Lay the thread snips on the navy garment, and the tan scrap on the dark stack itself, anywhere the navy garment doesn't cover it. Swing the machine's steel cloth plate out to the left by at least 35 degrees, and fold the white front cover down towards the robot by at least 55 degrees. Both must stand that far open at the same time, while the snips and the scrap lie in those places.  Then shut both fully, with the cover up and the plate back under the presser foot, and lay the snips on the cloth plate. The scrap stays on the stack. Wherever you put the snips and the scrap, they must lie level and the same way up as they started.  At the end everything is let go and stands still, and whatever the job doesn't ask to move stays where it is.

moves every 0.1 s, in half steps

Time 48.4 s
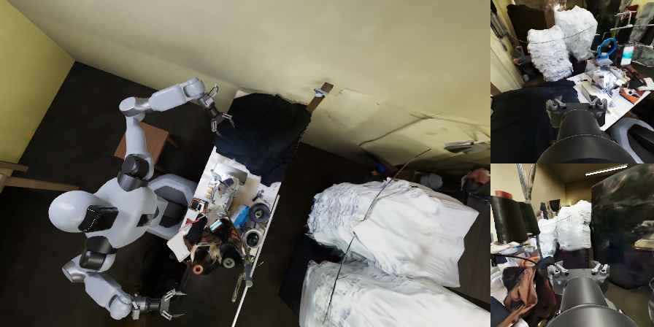C579 R432828130595529491490504401090e283834174 L481823353553558438425498434090e354796375

L495494470504510502475
L493488442508522503475
L494484436508524501482e520450518
L493484438508522501500e518442519
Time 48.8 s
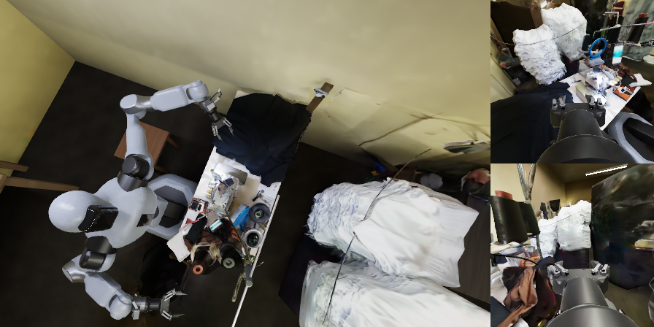C579 R432828130595529491490504401090e283834174 L480821343544561434417500444066e358792377

L488490435510524505500
L490486437510524503500
L493486438510524503500
L490484435510524503500e537452513
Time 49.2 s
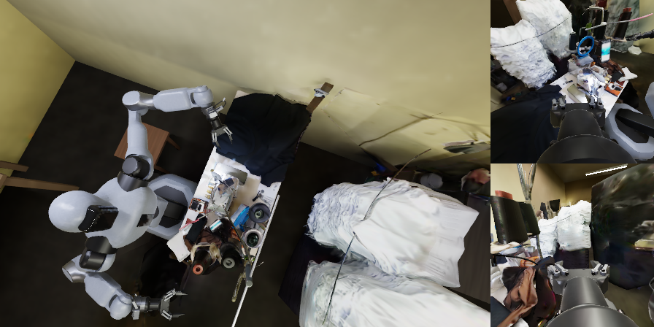C579 R432828130595529491490504401090e283834174 L478818330532566432409501458066e364785379

L492486436508524501500e535448511
L491490439508524503500
L490486435508524503500
L493484438508522501500
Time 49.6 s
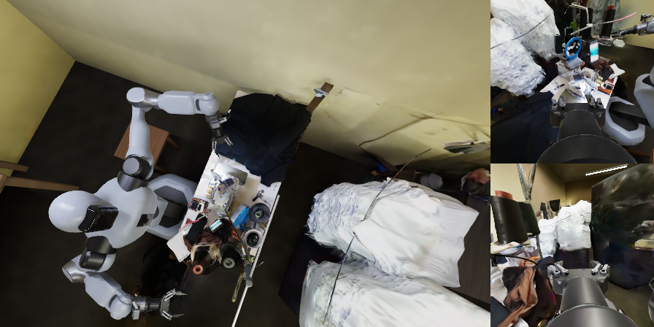C579 R432828130595529491490504401090e283834174 L477815317519571432403501474066e373778381

L491486439510522501500e549468504
L490486433510526503500e560464503
L490488437508524503500
L493496440510522503500
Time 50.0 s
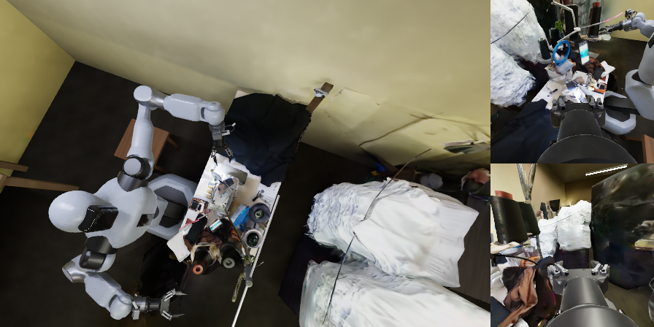C579 R432828130595529491490504401090e283834174 L475813304507575434400500490066e384773381

L493500442510520501500
L491500441508520501500
L495502470504510500500
L496506476504508500500
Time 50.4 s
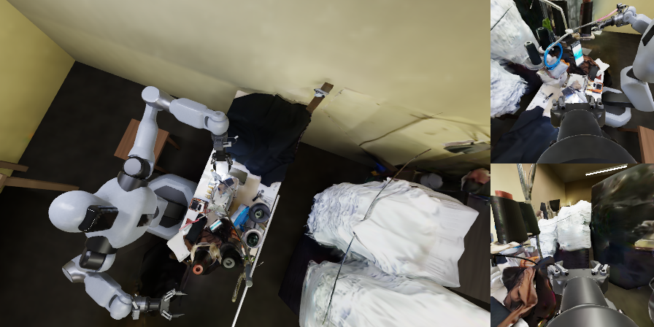C579 R432828130595529491490504401090e283834174 L474813295499578438400500501066e393773380

L496510476506506499500
L493510470506508499500
L496508478504506500500
L499508484504504500500
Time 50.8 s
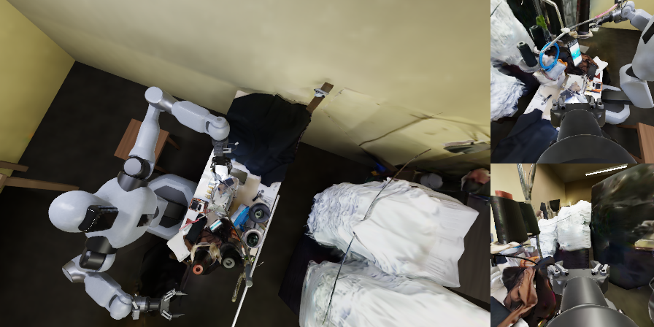C579 R432828130595529491490504401090e283834174 L473815290497580440400500505066e396773380

L499506486504504500500
L499504486
L497504488502504500500
L497504490
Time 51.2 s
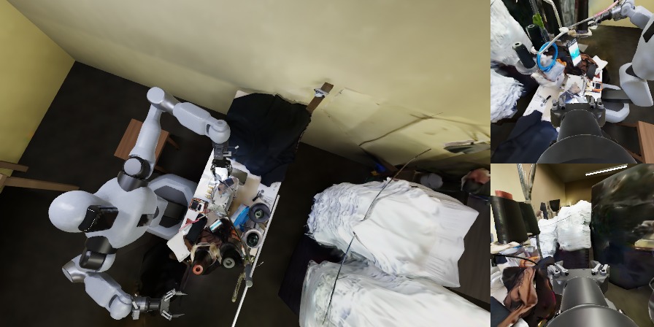C579 R432828130595529491490504401090e283834174 L472815288496581442400500507066e399773379

L497506490502504500500
L499504492
L500502496
hold
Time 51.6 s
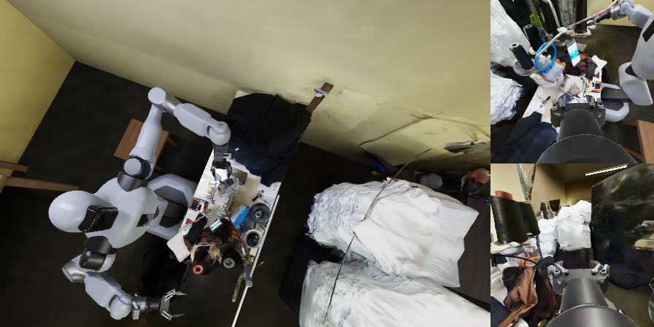C579 R432828130595529491490504401090e283834174 L472816287495582442400500509066e400773379

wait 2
L499524484
L497546468502500502500
L489554461
L491548465
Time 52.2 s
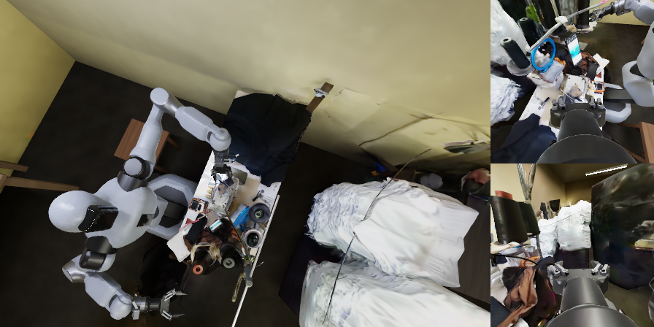C579 R432828130595529491490504401090e283834174 L473824281495582443400500508066e402772378

L491544471
L492540473
L492532479
L493524485
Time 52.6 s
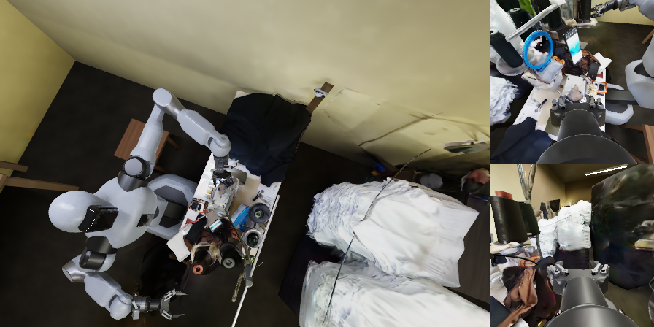C579 R432828130595529491490504401090e283834174 L472831276495582443400500508066e404772378

L495514490
L497506494
L498500498500500500460
L498500500500500500460
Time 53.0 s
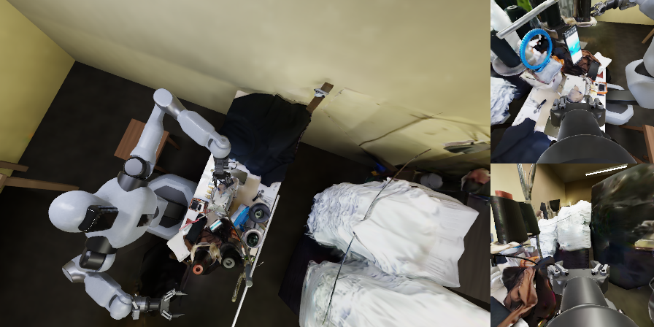C579 R432828130595529491490504401090e283834174 L471832275495582443400499509054e405772377

L500500500500500500460
L500500500500500500460
L500500500500500500460
L500500500500500500460
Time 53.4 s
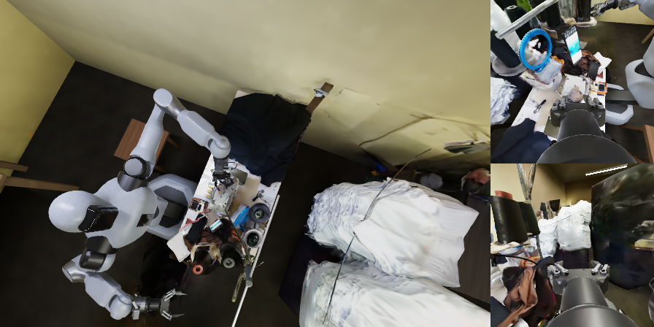C579 R432828130595529491490504401090e283834174 L471832275495582443400499509051e405772377

L506480501
L512460501
L522446502
L522444504498498498490
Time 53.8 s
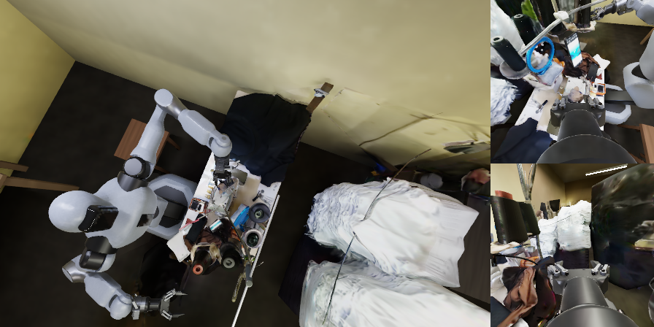C579 R432828130595529491490504401090e283834174 L473824276494582443400499509051e406773377

L528446518492494499490
L529448530488492499490
L520470524492494499490
L511488509
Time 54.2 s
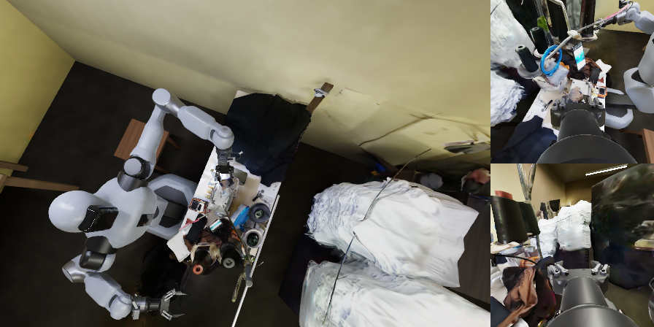C579 R432828130595529491490504401090e283834174 L477817280496579439400499505051e405773377

hold
hold
hold
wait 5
L512500527498494500490
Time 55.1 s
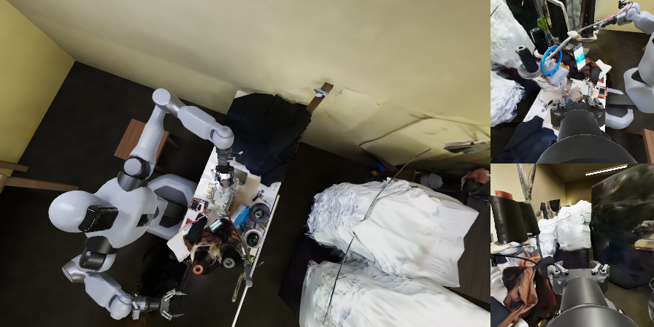C579 R432828130595529491490504401090e283834174 L477817281497579438400500505051e404773378

L527500554496488500490
L536504571496484500490
L524506546498490502490
L526512544498488502490
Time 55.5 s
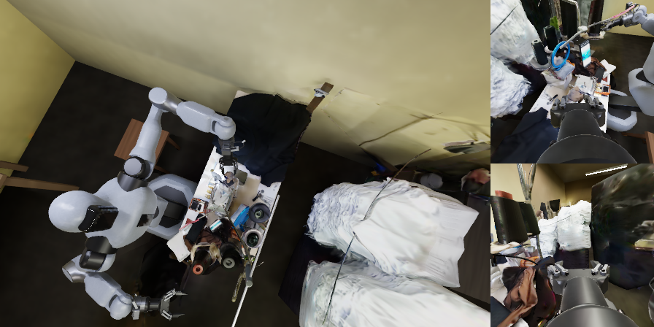C579 R432828130595529491490504401090e283834174 L483816291502577436400500497051e400773379

L533518551498484500490
L540522565498482502490
L541532555498482502490
L546544546500480502490
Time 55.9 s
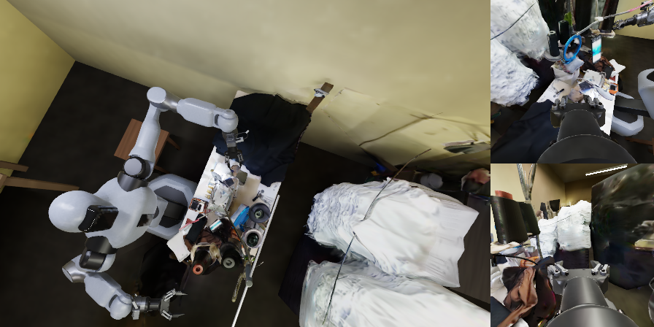C579 R432828130595529491490504401090e283834174 L492821301510576436401500486051e398772379

L544550544500480502490
L544552540500480502490
L541556537502480504490
L541556533502480504490
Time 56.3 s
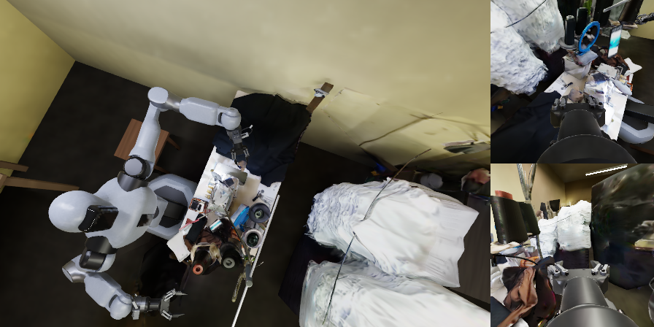C579 R432828130595529491490504401090e283834174 L501830309518576438404500472051e398772379

L528538520502488502490
L526540524502488502490
L538548527502484502490
L541560535502480504490
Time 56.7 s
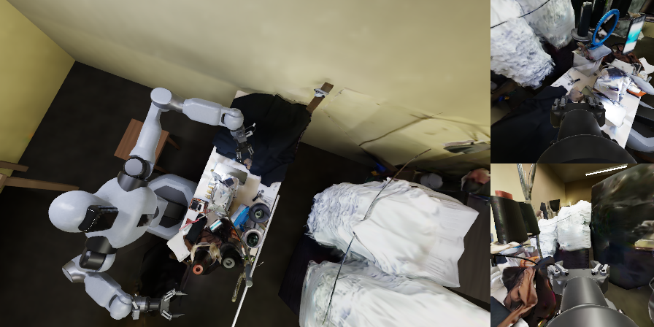C579 R432828130595529491490504401090e283834174 L509838313524577441408500462051e401772378

L526540522502486504490
L526540524502486502490
L538546527502484502490
L539560535502482504490
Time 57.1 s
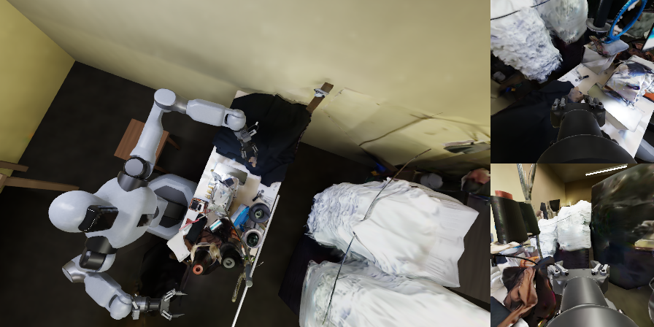C579 R432828130595529491490504401090e283834174 L517846318530578444412500452051e404772377

L526540524502488502490
L524544524502488502490
L536550523502484502490
L537564529504482504490
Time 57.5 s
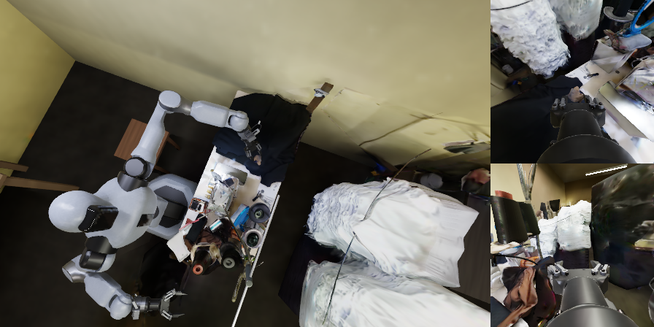C579 R432828130595529491490504401090e283834174 L524854323536578449418500443051e409773376

L532568525504484504490
L526568520502486504490
L519560514502490504490
L511542513502494502490
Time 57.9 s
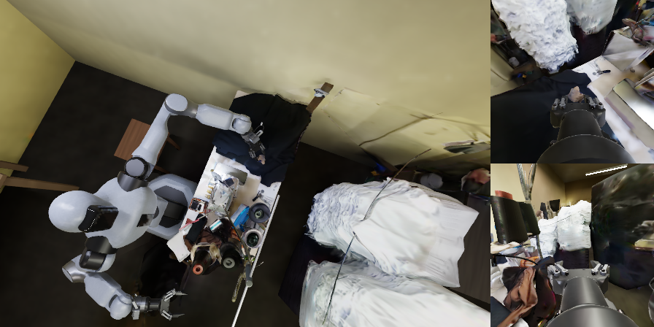C579 R432828130595529491490504401090e283834174 L530865326539579453423500436051e415774373

L507534509502494502490
L505534508e519492490
L502534504e521490490
L505526508502498502490
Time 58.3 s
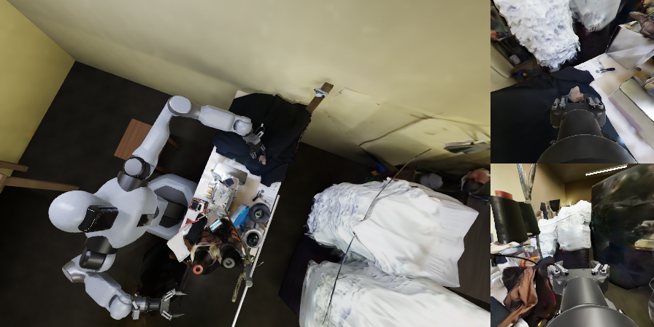C579 R432828130595529491490504401090e283834174 L531871326539579454424499434051e418773372

L505522508
L500514504
L496514504
L496514504
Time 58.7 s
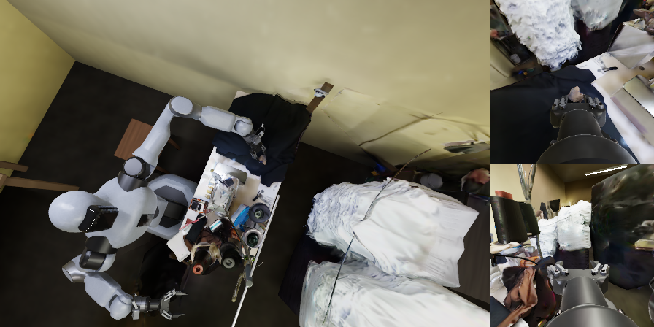C579 R432828130595529491490504401090e283834174 L532873327540580454425499434051e420773371

L496518504
L496518504
L496518504
L496514502
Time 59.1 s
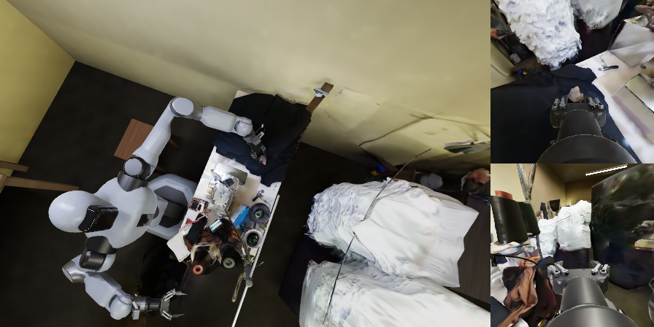C579 R432828130595529491490504401090e283834174 L532875327540580454425499434051e421773371

L496508502
L496506502
L496504502502498500520
L496504502502498500520
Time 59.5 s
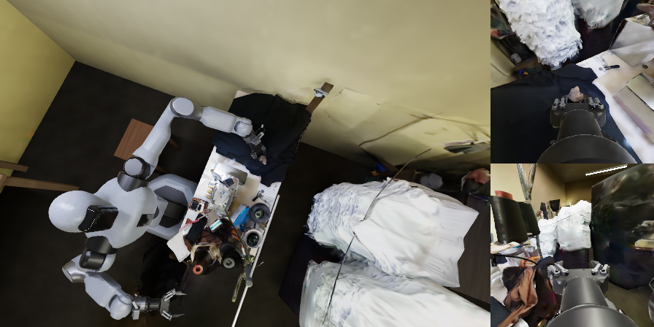C579 R432828130595529491490504401090e283834174 L532875327540580455425500434058e421773371

L494504501500500502518
L498504504500500502506
L500502504
hold
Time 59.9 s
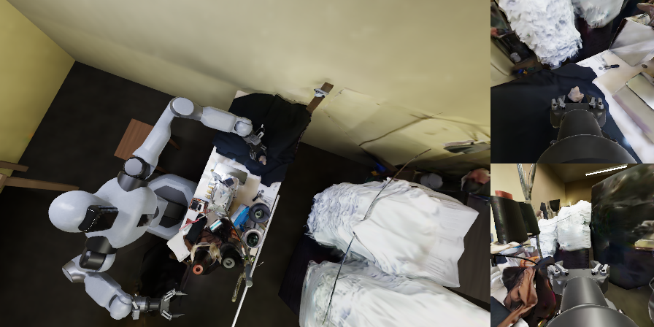C579 R432828130595529491490504401090e283834174 L532876327540580455425499433070e421773371

hold
hold
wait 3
L493466509
L485430517
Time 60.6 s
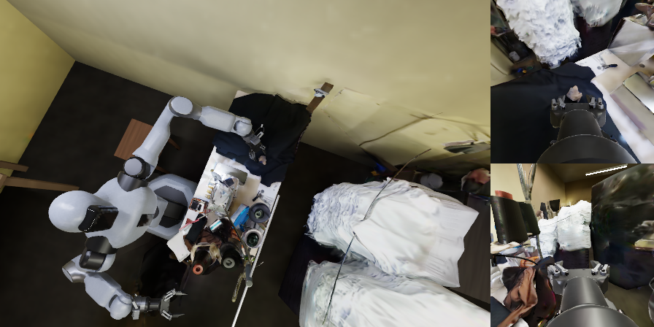C579 R432828130595529491490504401090e283834174 L530873329538581456425499434070e419773371

L493422507500506498471
L497438486500516498471
L505464463502526498478
L512482455504532500494
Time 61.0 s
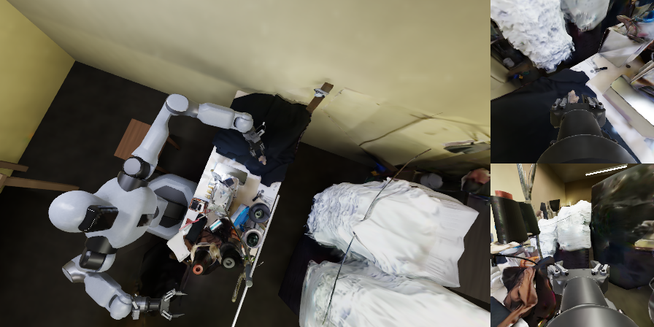C579 R432828130595529491490504401090e283834174 L528863325532581452417500445041e418772372

L513492447504536500500
L514494449504536500500
L512498453504534502500
L512500451504534502500
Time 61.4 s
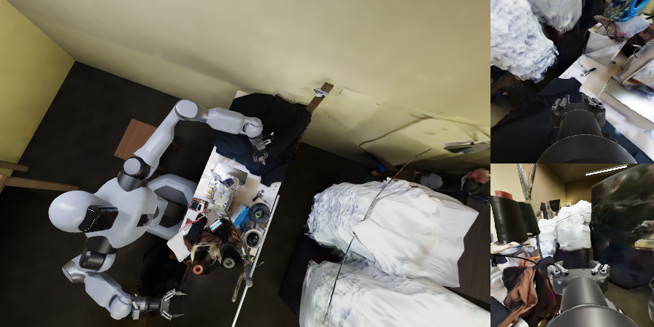C579 R432828130595529491490504401090e283834174 L530862313518583447405500468041e430772365

L510504453506536501500
L506508453506536501500
L506510451504536500500
L502514452504536500500
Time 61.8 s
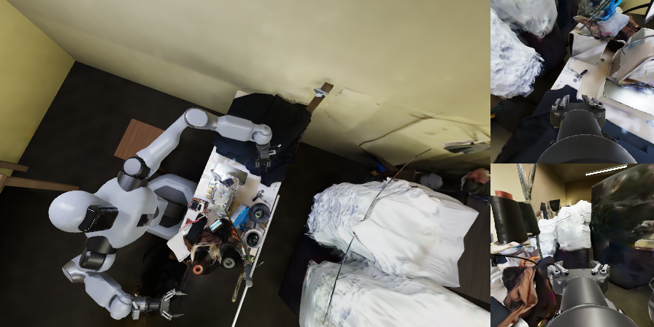C579 R432828130595529491490504401090e283834174 L531863302503584446400500495041e441772355

L500520452506534499500
L500522450506534499500
L496526450504536500500
L496526448504536500500
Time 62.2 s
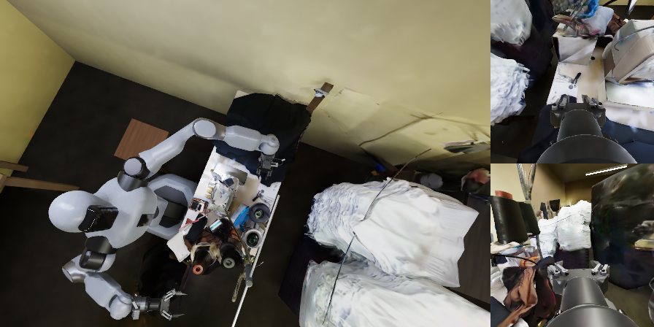C579 R432828130595529491490504401090e283834174 L529867290490586450402500521041e451774343

L494528450504536500500
L494528448504536500500
L492534451504532500500e536508427
L492532455502526500500e529506435
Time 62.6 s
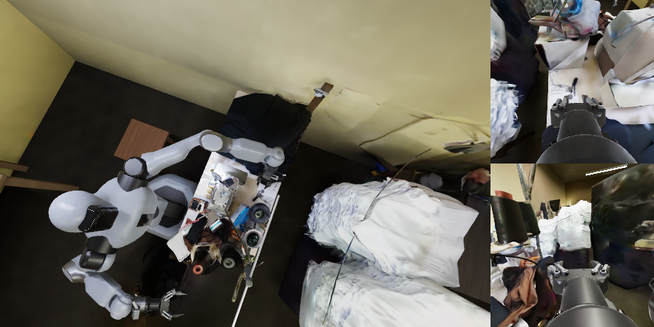C579 R432828130595529491490504401090e283834174 L527873278478587455410500544041e458777329

L491528471504520500500
L494524478502516500500
L492520481502512500500
L492518483500510500500
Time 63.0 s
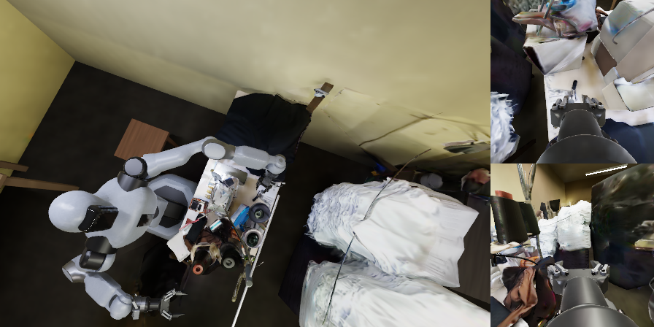C579 R432828130595529491490504401090e283834174 L525877274474587459416500554041e461779322

L495512486500508500500
L495512488500506500500
L497508488500506498500
L497508490500506500500e506494481
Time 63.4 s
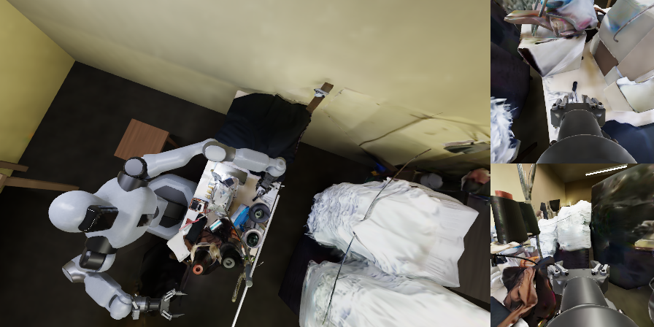C579 R432828130595529491490504401090e283834174 L524879271472587460418500557041e462780319

L495508488e506494479
L497508494502506500500
L500506496
L500504496
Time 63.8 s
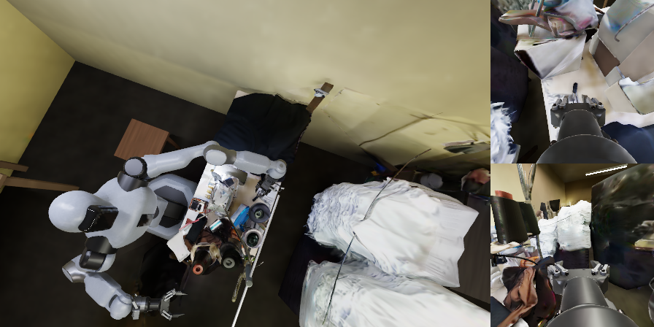C579 R432828130595529491490504401090e283834174 L524880270471587461420500560041e463780316

hold
hold
hold
L498502496
L495504492
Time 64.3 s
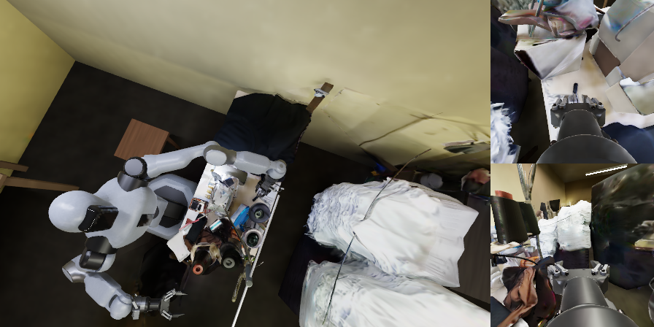C579 R432828130595529491490504401090e283834174 L524880269471587461420500560041e463780316

L491506493
L494504497500502500500
L496504496
L495506494
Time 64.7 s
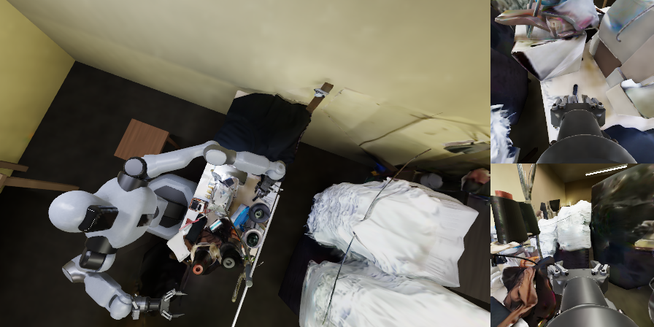C579 R432828130595529491490504401090e283834174 L523881268471587461420500560041e463780316

L493508493
L491506493
L494506495e503488494
L495504494502502500500e503488492
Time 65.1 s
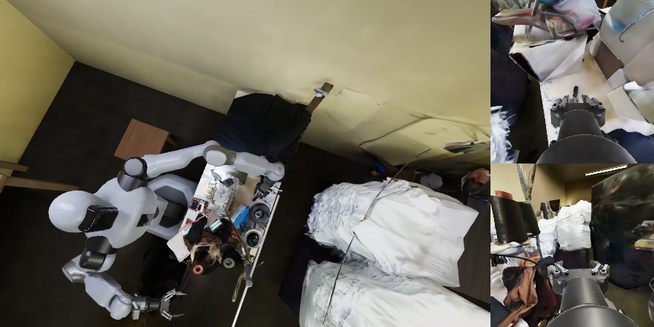C579 R432828130595529491490504401090e283834174 L522882266471587461420500560041e463779316

L494506497
L493504493
L493504493
L495504494
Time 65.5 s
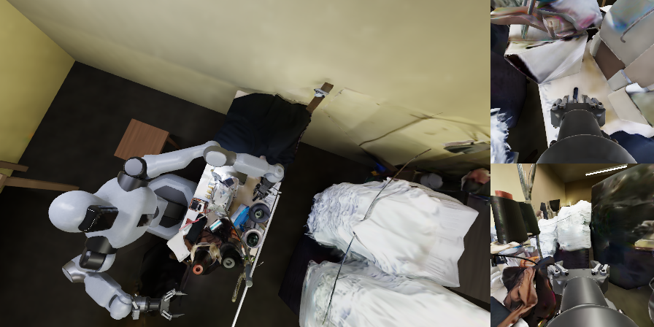C579 R432828130595529491490504401090e283834174 L520883265470587462421500561041e463778315

L494506495
L496504496500502500500
L496506496
L498508496
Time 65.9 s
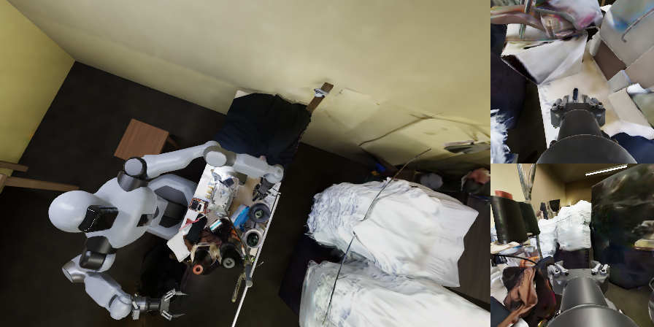C579 R432828130595529491490504401090e283834174 L520884264470587462421500562041e463778315

L498510496
L498510498
L500510500
L500512500
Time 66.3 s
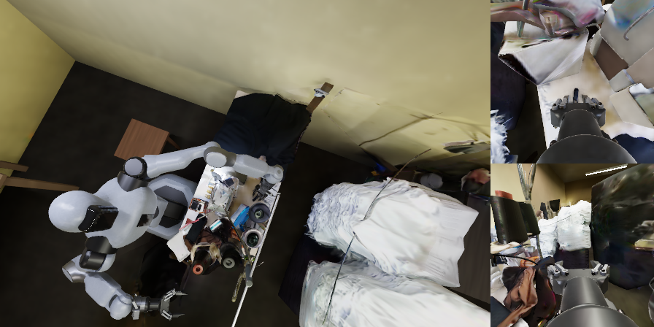C579 R432828130595529491490504401090e283834174 L520885264470587462421500562041e463779315

L500500500
L500500500
hold
hold
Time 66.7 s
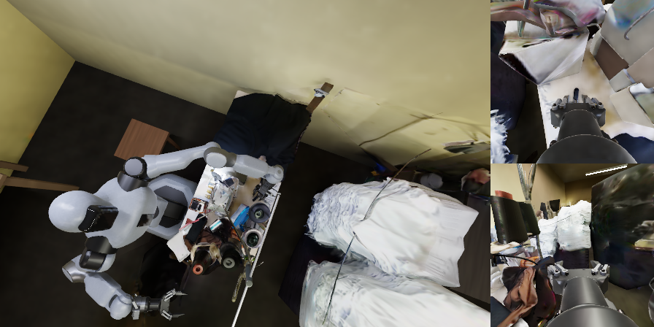C579 R432828130595529491490504401090e283834174 L520885264470587462421500562041e463779314

hold
L500500500
L500500500500500500460
L500500500500500500460
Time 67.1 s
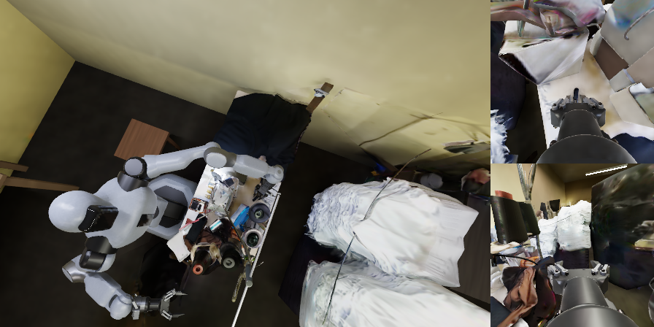C579 R432828130595529491490504401090e283834174 L520885264470587462421500562023e463779314

L500500498498500500471
L500498500500500500484
L500498500500500500484
L500498500500500500484
L505482506
L509466511
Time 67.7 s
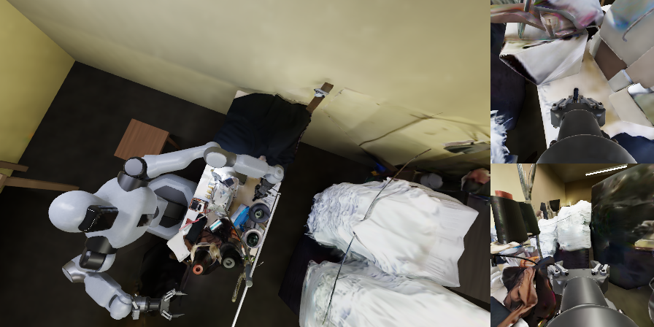C579 R432828130595529491490504401090e283834174 L520884264469587462422499562017e463779314

L520452520
L524446526
L519464516
L512484505
